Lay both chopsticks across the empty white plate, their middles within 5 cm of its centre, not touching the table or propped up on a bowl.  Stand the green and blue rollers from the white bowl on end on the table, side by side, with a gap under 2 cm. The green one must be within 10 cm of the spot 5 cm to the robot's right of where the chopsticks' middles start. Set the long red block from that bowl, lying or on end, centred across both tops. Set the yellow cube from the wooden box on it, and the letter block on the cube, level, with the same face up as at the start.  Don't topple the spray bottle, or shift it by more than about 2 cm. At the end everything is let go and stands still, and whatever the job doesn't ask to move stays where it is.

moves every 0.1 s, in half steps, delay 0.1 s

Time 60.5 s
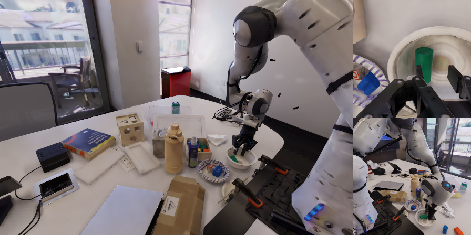C528 R585652429474594480595529510040e565493386

R489492483502502506500
R491492484
R495490488
R498490496
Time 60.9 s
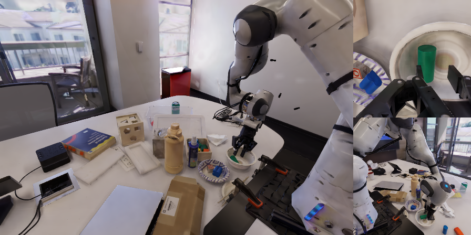C528 R584652427472594480595530510040e565493386

R498492500
R498496502
hold
hold
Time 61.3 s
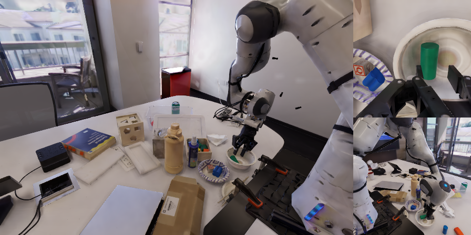C528 R584650427471594481594531510040e566491385

R502504500
R502504500
R502504500
R502504500
R502504500
R502504500
R502504500
R498520496495496490500
R496532492491494484500
R493538490487494481500
R494542492487494479500
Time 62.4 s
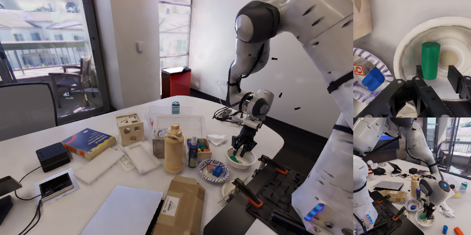C528 R583652425473594479595530511040e564493385

R496542496489496481500
R498538498489496481500
R502532500491498484500
R502528502493498486500
